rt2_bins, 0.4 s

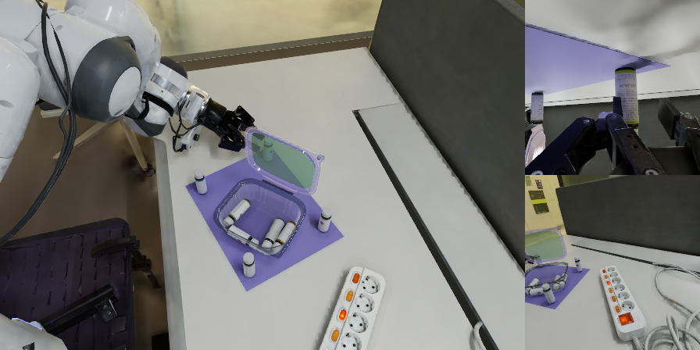R 509 449 49, 77 -45 -46, 52 86 4, 36. Camera 358 -225 779, 15 60 -78, 97 -24 0

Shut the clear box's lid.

0 115 119 180 162 152 128 143
